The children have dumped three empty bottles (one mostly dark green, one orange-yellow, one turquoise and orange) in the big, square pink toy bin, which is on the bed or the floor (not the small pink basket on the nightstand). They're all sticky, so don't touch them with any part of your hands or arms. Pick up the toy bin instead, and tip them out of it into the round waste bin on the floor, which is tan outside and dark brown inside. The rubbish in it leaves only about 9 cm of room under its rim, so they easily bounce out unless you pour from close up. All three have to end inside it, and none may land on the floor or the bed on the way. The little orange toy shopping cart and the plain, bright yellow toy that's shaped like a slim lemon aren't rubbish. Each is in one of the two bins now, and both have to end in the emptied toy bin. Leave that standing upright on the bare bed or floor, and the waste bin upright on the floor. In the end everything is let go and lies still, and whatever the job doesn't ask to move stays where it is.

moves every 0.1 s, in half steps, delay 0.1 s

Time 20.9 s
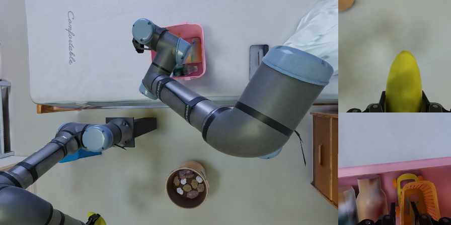C606 R435737313500600508503492600023 L324753085500600500452500412047

R504510500
R502510500
R502510500
R502510500
R502508500
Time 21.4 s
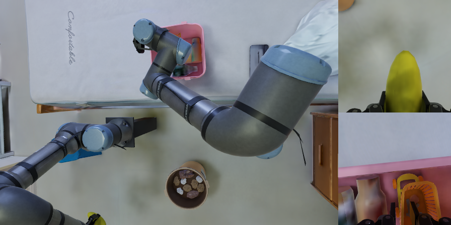C606 R435738313500600508503492600023 L324753085500600500452500412047

R502506500
R502504500
hold
hold
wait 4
R500498500500500500477
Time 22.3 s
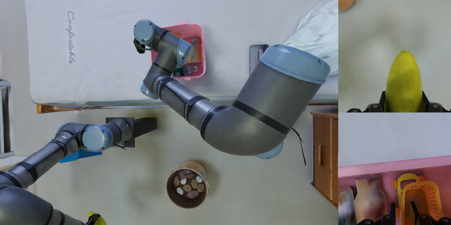C606 R435739313500600508503492600023 L324753085500600500452500412047

R500498500500500500477
R500498500500500500477
hold
R500498500500500500485
hold
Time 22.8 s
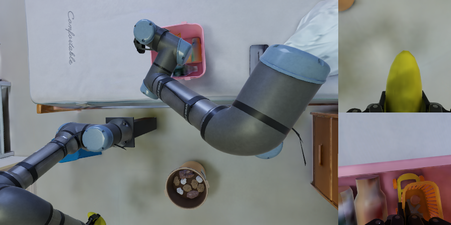C606 R435739313500600508503492600004 L324753085500600500452500412047

hold
R508482503
R533440510
R571380515500504500496
R619316515
R665268506500508500496
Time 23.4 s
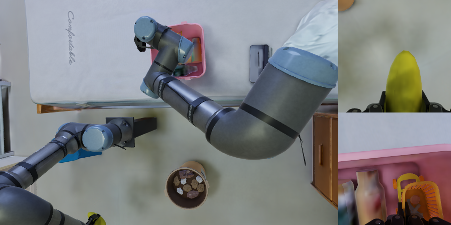C606 R439732314500600508503492600004 L324753085500600500452500412047

R640306500502506500496
R665296484502508500496
R676304469502508500496
R640348472
R640360466
